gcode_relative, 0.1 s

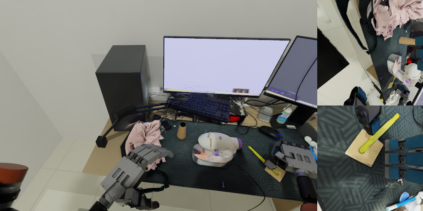R 497 -548 36, 3 -2 -100, -55 83 -3, 27, tips -99 -66 135, -95 -105 132, -69 -121 128, -44 -137 125. L 344 23 155, 0 -42 -91, 99 -10 5, 145, tips -105 36 147, -158 206 126, -127 222 126, -95 235 127. Base. Camera 128 1 744, 75 1 -66, 0 -100 -1

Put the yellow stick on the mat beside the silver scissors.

T1 G91 G1 X-2.3 Y-1.8 Z0.0 A0.1 B0.3 C-0.7 S32.3
T2 G91 G1 X0.0 Y0.0 Z0.0 A0.0 B0.0 C0.0 S144.5
